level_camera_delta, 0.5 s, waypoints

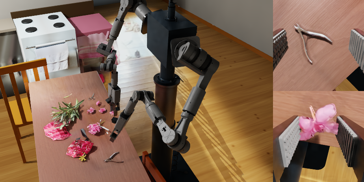R -148 1207 1520, -6 100 -4, -51 0 86, 38. L -114 1103 1186, -35 92 15, 40 0 92, 65. Base. Camera 1261, 0 56 83, 100 0 0

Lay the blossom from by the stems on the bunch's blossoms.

R451498477500438500502 L500500500500500500502 B500500500
